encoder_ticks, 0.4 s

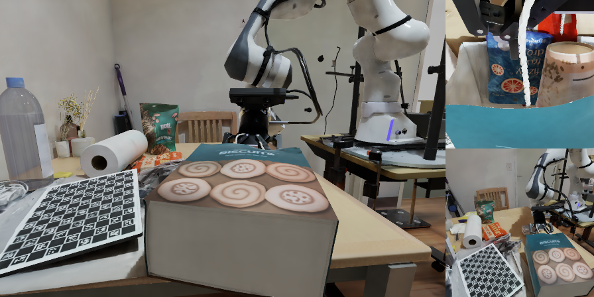R joints 5 36 13 -119 105 143 26, 562 300 69, 28 77 -57, -94 33 -1, 77. Camera 694 808 230, -14 -97 -21, -99 14 -1
2109,2457,2198,691,3245,3669,2349,77

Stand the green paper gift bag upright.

2079,2455,2173,723,3178,3624,2395,77
